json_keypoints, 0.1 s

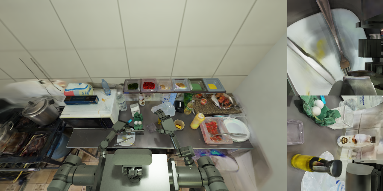R 405 -160 342, 44 45 -78, -90 18 -40, 120, tips -60 -29 152, -99 -165 147, -77 -188 143, -6 -90 63. L 412 172 128, -32 -25 -91, 94 7 -35, 20, tips -57 92 118, -59 122 118, -31 133 119, -11 105 32. Camera -55 -61 1267, 64 3 -77, 2 -100 -3
{"right": {"points": [352.8, -214.1, 435.3, 468.5, -173.3, 370.0, 342.5, -147.7, 313.6], "thumb": [-59.8, -29.4, 151.6], "index": [-99.4, -164.8, 146.9], "middle": [-77.1, -187.9, 142.6], "ring": [-5.6, -89.8, 63.4]}, "left": {"points": [450.3, 202.7, 237.3, 430.8, 173.8, 120.7, 393.3, 171.0, 134.6], "thumb": [-56.7, 92.2, 118.4], "index": [-59.1, 121.8, 118.0], "middle": [-30.8, 132.6, 119.2], "ring": [-11.1, 104.8, 32.1]}}

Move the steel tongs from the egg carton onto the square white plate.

{"right": {"points": [353.7, -212.4, 433.9, 470.8, -171.8, 368.9, 341.4, -146.2, 311.3], "thumb": [-59.6, -29.8, 151.5], "index": [-99.3, -164.6, 146.9], "middle": [-77.0, -187.9, 142.6], "ring": [-5.5, -89.9, 63.8]}, "left": {"points": [438.9, 213.4, 237.1, 421.5, 184.5, 120.3, 384.7, 181.4, 133.0], "thumb": [-56.9, 92.3, 118.3], "index": [-59.0, 121.4, 117.7], "middle": [-31.1, 133.4, 119.6], "ring": [-11.1, 104.8, 32.2]}}
